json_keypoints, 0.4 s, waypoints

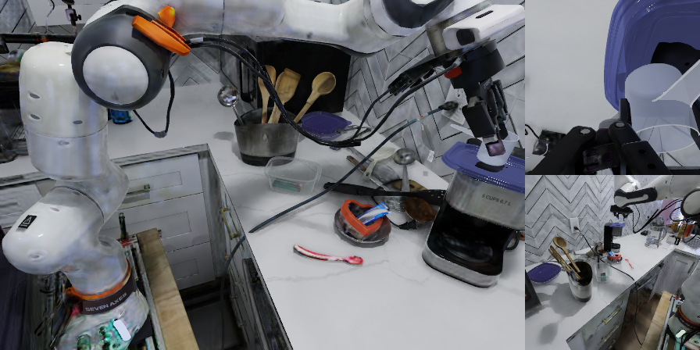R 665 -321 311, 22 -52 -83, 93 37 1, 44. Camera 107 -559 574, 37 73 -57, 89 -45 -1
{"arm": {"points": [639.0, -258.3, 409.6, 635.1, -333.0, 310.4, 694.8, -309.0, 310.8]}}

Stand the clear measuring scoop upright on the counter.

{"arm": {"points": [493.0, -275.6, 406.6, 506.9, -344.2, 308.4, 529.8, -335.1, 308.3]}}
